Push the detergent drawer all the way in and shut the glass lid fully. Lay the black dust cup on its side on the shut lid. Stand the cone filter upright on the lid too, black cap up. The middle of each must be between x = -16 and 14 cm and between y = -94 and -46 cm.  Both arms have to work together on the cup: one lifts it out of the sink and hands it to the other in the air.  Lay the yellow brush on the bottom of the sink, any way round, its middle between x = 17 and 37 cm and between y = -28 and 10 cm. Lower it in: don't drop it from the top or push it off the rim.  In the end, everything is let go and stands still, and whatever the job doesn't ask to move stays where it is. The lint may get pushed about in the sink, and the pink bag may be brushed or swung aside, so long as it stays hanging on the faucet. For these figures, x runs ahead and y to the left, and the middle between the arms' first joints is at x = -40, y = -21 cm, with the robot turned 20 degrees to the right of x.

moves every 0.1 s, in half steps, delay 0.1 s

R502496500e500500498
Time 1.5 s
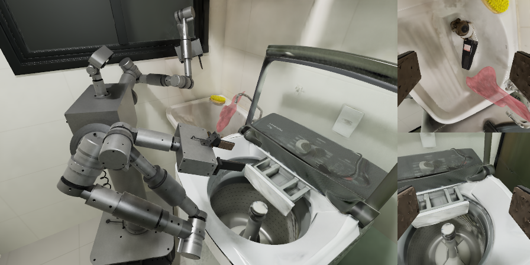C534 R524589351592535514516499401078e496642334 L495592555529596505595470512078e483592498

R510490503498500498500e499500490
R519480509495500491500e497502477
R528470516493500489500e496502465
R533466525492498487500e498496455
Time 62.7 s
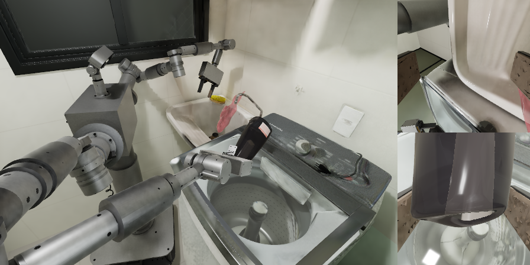C534 R537630372557559557575489435068e447547263 L507618519466580451570556544080e470556491

R500552409506530517490e454512484
R499520464501512506490e480504495
R499504492
hold
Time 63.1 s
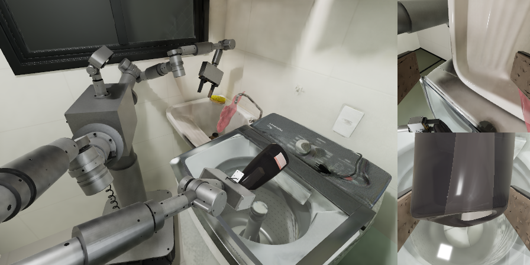C534 R538635362560561551567497425068e439549260 L507618519466580451570556544080e470556491

hold
hold
R500502500500498500514
R500502500500498500511
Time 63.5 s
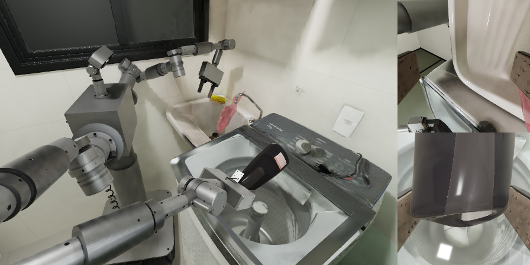C534 R538635362560561552567496426071e439549260 L507618519466580451570556544080e470556491

R500500500500500500507
hold
hold
hold
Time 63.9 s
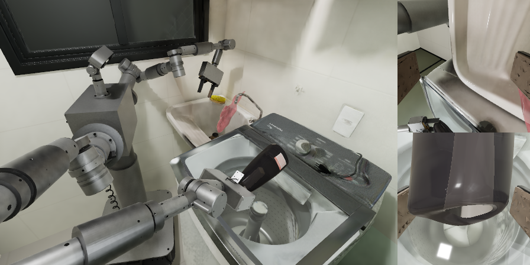C534 R538635362560561551567496426080e439549260 L507618519466580451570556544080e470556491

hold
hold
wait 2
R497492492500502500500e485506494
R486476472498504500500e446524483
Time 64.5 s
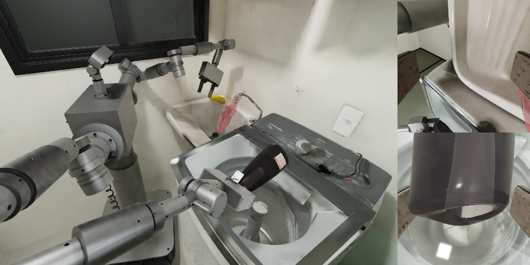C534 R537635361560562551567496426080e435551259 L507618519466580451570556544080e470556491

R471458456e407546474
R457450458e388564475
R451454471504500501500e397566482
R463468487e433548491
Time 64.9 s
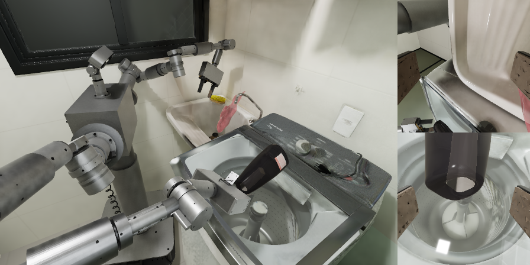C534 R530628353561562550566495425080e421558255 L507618519466580451570556544080e470556491

R484486496e472522498
hold
hold
hold
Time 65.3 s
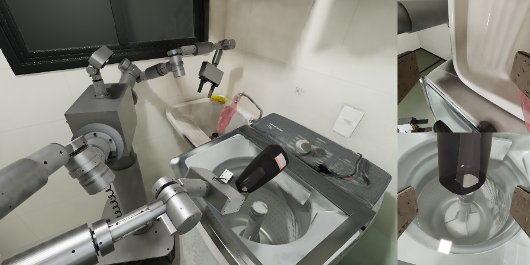C534 R527625352561562550566496425080e414564254 L507618519466580451570556544080e470555492

hold
L503504506502498500500e501498504
L512514528508494499500e504490515
L525526556514488498500e510482528
L533538583521484497500e515476542
L539546606525482495500e517472555
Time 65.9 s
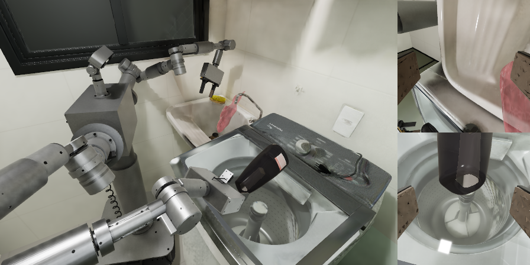C534 R527625352561561550566496425080e414564254 L512623530471585457567550555080e472552497

L542552623529482494500e516468563
L545554635531482492500e515466571
L546550641532482488500e512468574
L548546643530484486500e510470578
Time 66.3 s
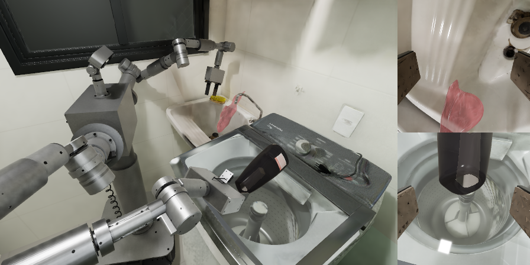C534 R527625352561562550566496425080e414564254 L521635558481595475560531573080e475546511

L550542638528486486500e508474578
L550534628526488483500e505476573
L546526613522490483500e502480565
L540518592518492484500e501486557
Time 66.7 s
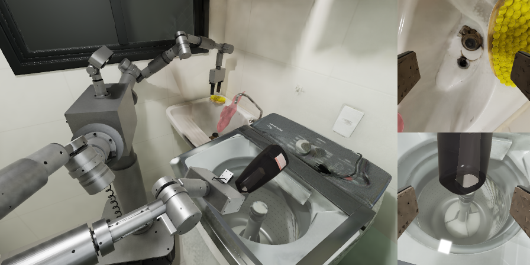C534 R527625352561562550566496425080e414564254 L531642586494600493556509583080e476541525

L532512567514494488500e498490542
L519506539507498493500e499494526
L508502515e500500512
hold
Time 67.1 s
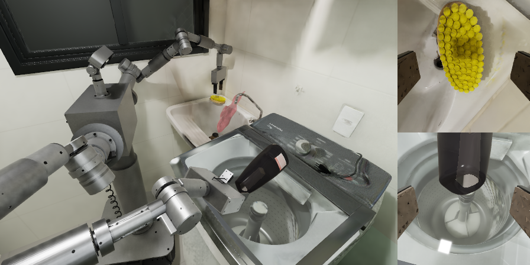C534 R527625352561562550566496425080e414564254 L536643595501600500554500584080e476540531

hold
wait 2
L503536494500492500500e510518497
L506602487500480502500e529552496
L502616486500478502500e533560496
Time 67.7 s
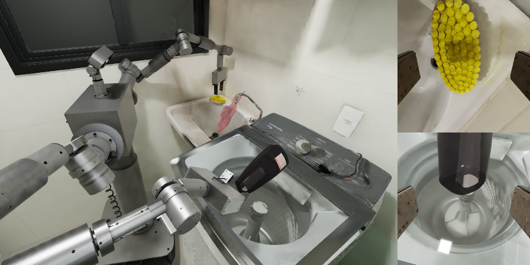C534 R527625352561562550566496425080e414564254 L538652594501600500549499587080e478542531

L497566496500490502500e516534498
L498516500
hold
hold
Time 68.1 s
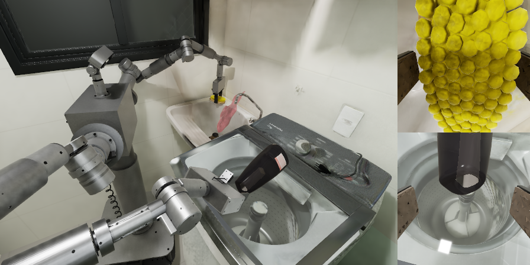C534 R527625352561562550566496425080e414564254 L537661592500600499544501590080e481548531

hold
L500500500500500500494
L500500500500500500494
L500500500500500500488
L500500500500500500488
L500498500500500500488
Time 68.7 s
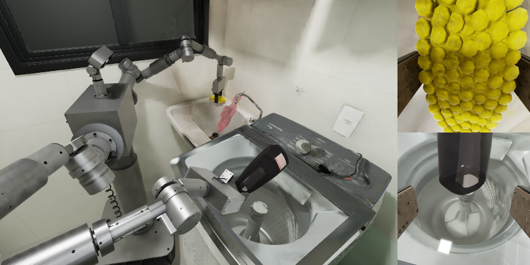C534 R527625352561562550566496425080e414564254 L537661592500600499544501590065e481548531

L500500500500500500488
L500500500500500500488
L500500500500500500494
L500500500500500500494
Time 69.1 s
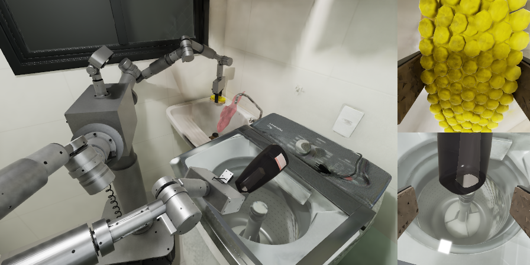C534 R527625352561562550566496425080e414564254 L537661592500600499544501590062e481548531

L500500500500500500494
L500500500500500500504
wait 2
L500498500500504500500e498498500
L502494502502520498500e496490501
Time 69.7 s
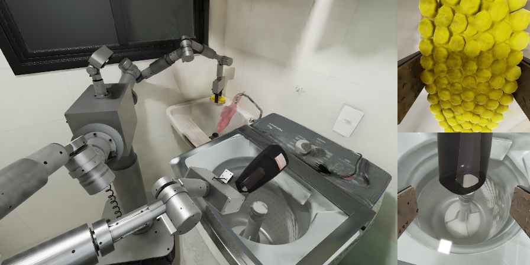C534 R527625352561562550566496425080e414564254 L537661593500600499544501590062e481547531

L504488503503536496500e490480503
L506484501503546496500e487474506
L506484499503548496500e485472506
L504486499503542496500e487476504
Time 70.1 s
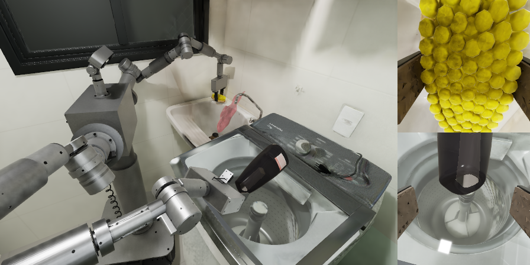C534 R527625352561562550566496425080e414564254 L538658593502600501567497574062e479545532

L504490499503526496500e490482501
L502494498500510498500e496492499
hold
hold
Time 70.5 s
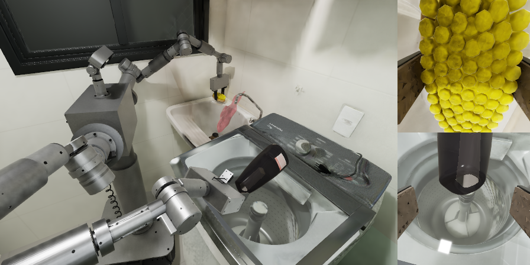C534 R527625352561562550566496425080e414564254 L539657593504600502578495562062e478542532

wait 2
L500502500502506500500e500500498
L502508502502520498500e500498500
L504514501504536497500e499496506
L506516501506544497500e497494508
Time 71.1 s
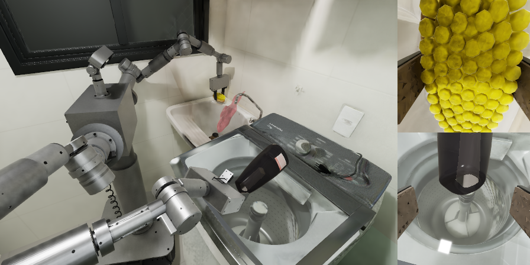C534 R527625352561562550566496425080e414564254 L539658593506600503586493550062e478541533

L506516501504546499500e499494510
L504514501504540499500e499496508
L502510500504526499500e497496504
L502504500502510498500e500498500
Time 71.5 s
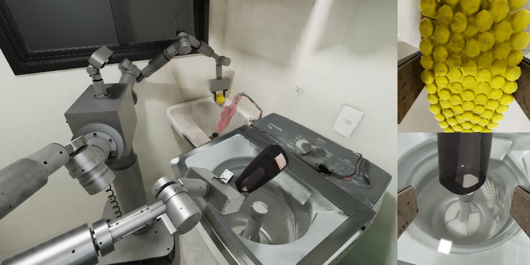C534 R527625352561562550566496425080e414564254 L540661593508600504597491524062e477540534

hold
hold
hold
hold
L500500500500500500516
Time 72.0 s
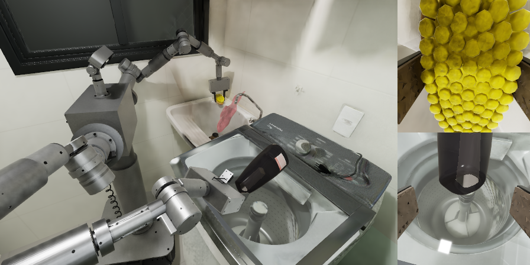C534 R527625352561562550566496425080e414564254 L540661594508600505597491523062e477540534

L500500500500500500516
L500500500500500500507
hold
hold
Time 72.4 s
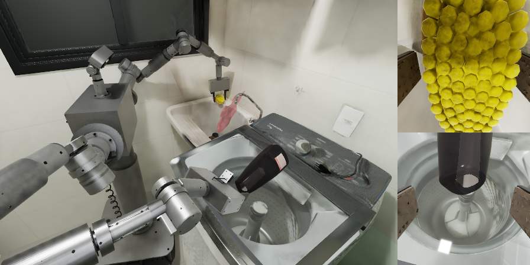C534 R527625352561562550566496425079e414564254 L540661594508600505597491523078e477541532

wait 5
L501494494503502504500e502504486
L505474480516504514500e505514450
L508452467531504524500e503526414
L513436459543504528500e500536395
L513434461544502522500e495538402
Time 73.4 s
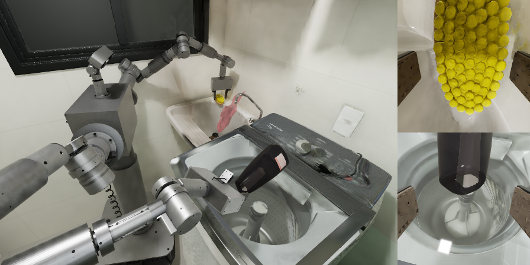C534 R527625352561562550566496425079e414564254 L541653587493597524598502521078e477544521

L510452471533502512500e495526433
L506482487514502504500e497510473
L500496498
hold
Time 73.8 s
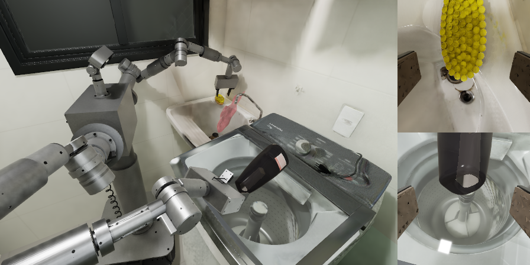C534 R527625352561562550566496425079e414564254 L543646584490592537598503520078e477548509

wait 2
L503500490508498503500e499508490
L508500469526496505500e497524461
L512500453538498503500e492534438
L514500457532500502500e491530446
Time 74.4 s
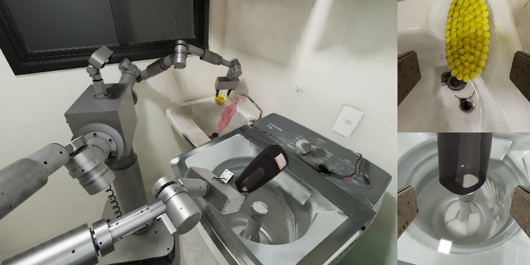C534 R527625352561562550566496425079e414564254 L544646579486584552597502524078e476551505

L507500481514502502500e497516477
L501500496
hold
hold
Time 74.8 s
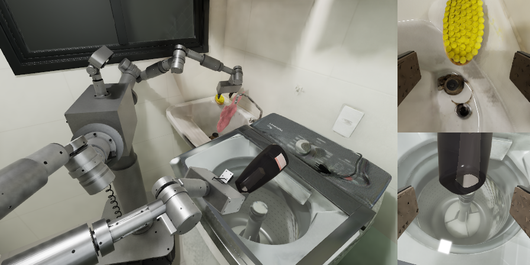C534 R527625352561562550566496425079e414564254 L545646576486581557597500523078e476555500

hold
L496518512502502500500e502508498
L489558539502506500500e508520499
L478586558502510500500e512528502
L478572547502508500500e510524501
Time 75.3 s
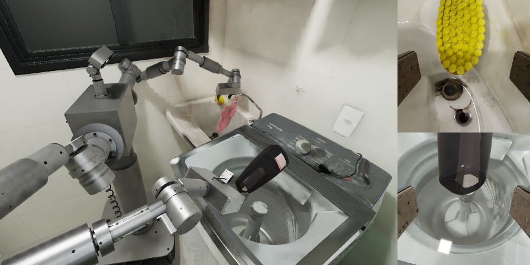C534 R527625352561562550566496425079e414564254 L544656583489580559598499519078e477557500

L487532521e504510501
L497506504
hold
hold
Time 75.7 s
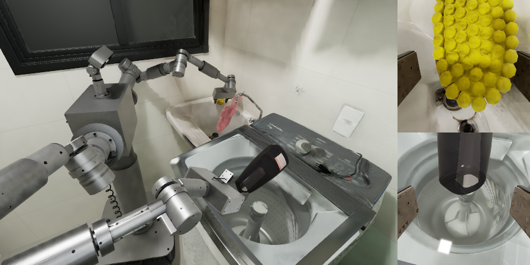C534 R527625352561562550566496425079e414564254 L541661586489580559598500518078e478559501

hold
L500500500500500500460
L500500500500500500460
L500500500500500500460
L500500500500500500460
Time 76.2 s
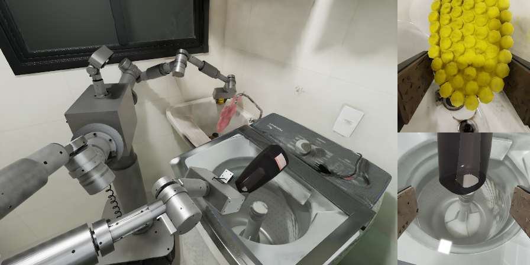C534 R527625352561562550566496425079e414564254 L541661586489580559598500518054e478559501

L500500500500500500460
L500500500500500500460
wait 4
L497496492498496502490e500496502
L488482466490486503490e497488506
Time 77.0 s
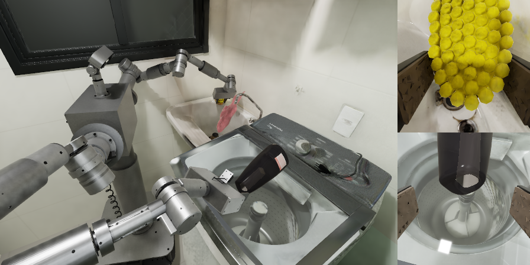C534 R527625352561562550566496425079e414564254 L541660585488580558598501518054e477558501

L478466437479476505490e495478509
L473450414473472509490e494472513
L474444404472472510490e494470515
L479446413475478509490e494474513
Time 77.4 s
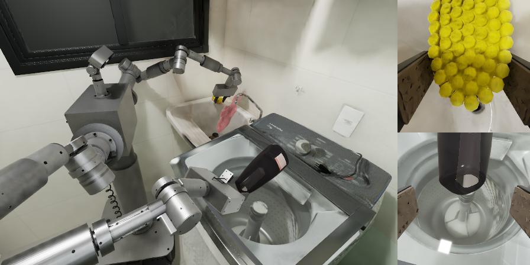C534 R527625352561562550566496425079e414564254 L535651569473588540593512535054e477554503

L485462442483488506490e495484507
L495484477494496503490e497494504
L501498496
hold
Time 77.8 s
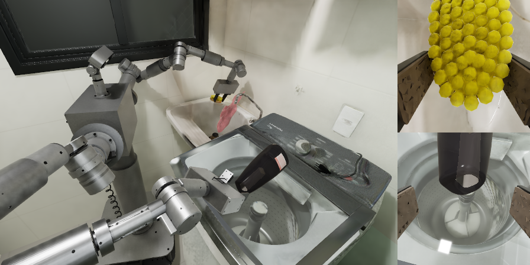C534 R527625352561562550566496425079e414564254 L534646561469590531590518539054e476551504

hold
hold
L500510500496502499490e500498500
L500536498488508496490e501500504
L501568494480516495490e503500506
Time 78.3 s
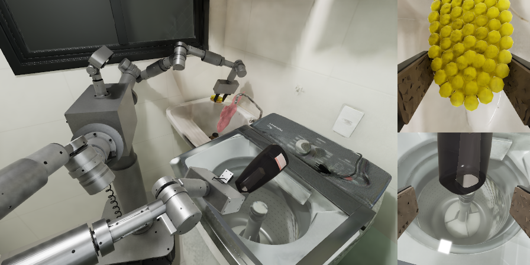C534 R527625352561562550566496425079e414564254 L535649561472591530592517536054e477552505

L497594492475520493490e506502513
L495610493473522488490e508504515
L491616495474522484490e510504517
L486612496476522483490e510504517
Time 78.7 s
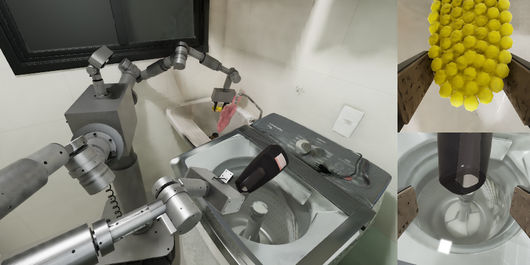C534 R527625352561562550566496425079e414564254 L534671560483597515598514516054e478552508

L481600504482520482490e510506517
L479586509490516483490e508504515
L480566512496512485490e506504515
L478548511497510490490e505504511
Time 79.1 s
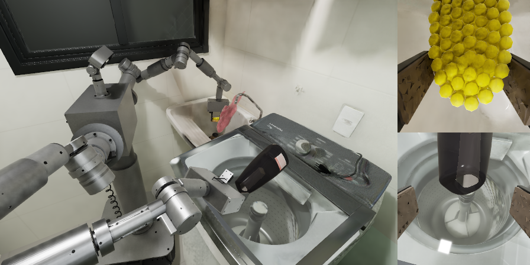C534 R527625352561562550566496425079e414564254 L530690561496600508600504502054e480553511

L487528508499506494490e503502506
L496510503e501502504
hold
hold
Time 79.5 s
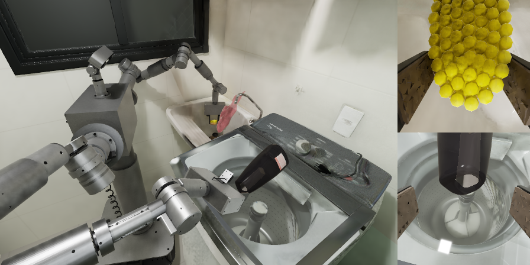C534 R527625352561562550566496425079e414564254 L528694562499600507600501499054e481554514

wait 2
L503530504494498497490e512506532
L514588514485496488490e533522603
L523620523481490479490e538536654
L519594525484488482490e525534632
